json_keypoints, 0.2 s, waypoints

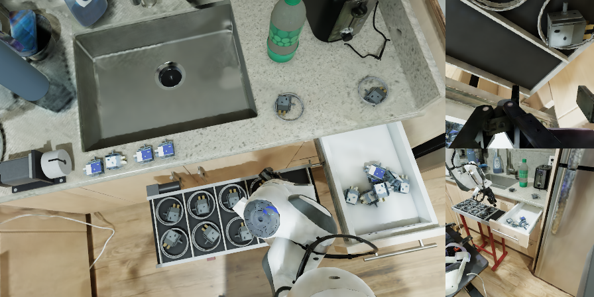R 571 46 -52, 30 -29 -91, 73 68 3, 66. Camera 444 181 850, 26 5 -97, -4 -100 -6
{"arm": {"points": [534.8, 80.9, 57.3, 539.2, 17.1, -53.0, 602.4, 75.5, -50.6]}}

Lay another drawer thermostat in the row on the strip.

{"arm": {"points": [526.4, -9.5, 89.7, 516.9, -56.7, -28.2, 587.5, -8.9, -22.1]}}
